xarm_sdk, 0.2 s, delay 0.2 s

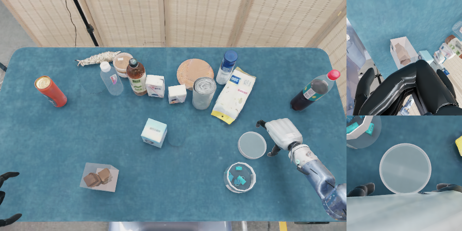R 463 -324 55, -10 31 -94, 96 29 -1, 95, tips -15 75 134, -22 157 138, -27 79 86, -39 82 70, -56 79 65. L 243 406 205, 37 -54 -76, 91 5 41, 99, tips 14 73 134, 26 161 137, 30 80 88, 41 83 68, 58 79 64. Camera 235 -11 846, 36 2 -93, 4 -100 0
right.set_servo_cartesian([462.6, -323.8, 54.6, -179.7, -19.2, 106.7])
right.set_gripper_position(791)
right.move_thumb(-15.3, 75.2, 133.9)
right.move_index(-21.7, 156.7, 137.8)
right.move_middle(-26.9, 78.8, 86.4)
right.move_ring(-39.3, 82.0, 70.4)
right.move_little(-56.0, 78.8, 64.8)
left.set_servo_cartesian([243.1, 405.6, 205.0, 151.4, 30.5, 77.5])
left.set_gripper_position(835)
left.move_thumb(13.9, 73.5, 134.1)
left.move_index(25.7, 160.5, 137.0)
left.move_middle(30.3, 79.7, 87.9)
left.move_ring(40.8, 82.7, 68.3)
left.move_little(57.5, 78.8, 64.3)

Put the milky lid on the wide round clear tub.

right.set_servo_cartesian([462.8, -326.5, 53.8, -180.0, -19.7, 106.2])
right.set_gripper_position(840)
right.move_index(-21.7, 156.6, 137.8)
right.move_ring(-39.2, 82.1, 70.3)
right.move_little(-55.9, 78.8, 64.8)
left.set_servo_cartesian([243.1, 405.6, 205.0, 151.5, 30.5, 77.5])
left.set_gripper_position(848)
left.move_thumb(13.9, 73.7, 134.0)
left.move_index(25.8, 160.3, 137.1)
left.move_middle(30.3, 79.7, 87.8)
